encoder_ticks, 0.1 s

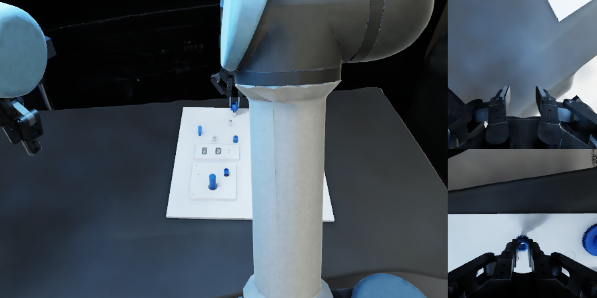R joints -184 -58 92 -124 -90 7, 657 -161 72, 0 0 -100, -19 -98 0, 14. L joints -205 -117 117 -90 -89 18, 328 247 310, 0 2 -100, -69 -72 -2, 36. Camera -124 0 723, 67 -11 -73, -16 -99 0
-44,1389,3098,635,1023,2130,14,-285,717,3379,1027,1036,2257,36

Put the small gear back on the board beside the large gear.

-103,1348,3204,571,1023,2072,0,-285,717,3379,1027,1036,2257,36
